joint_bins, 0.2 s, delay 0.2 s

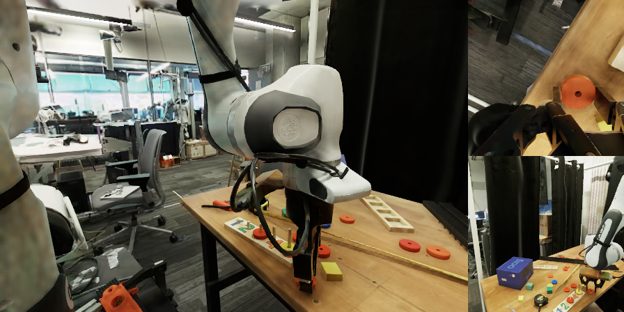R joints -14 8 -3 -157 -3 165 52, 378 -114 15, -1 0 -100, 92 39 -1, 35. Camera 59 -299 308, 64 74 -21, 75 -66 -3

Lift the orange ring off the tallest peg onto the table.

128 128 128 128 128 128 128 76
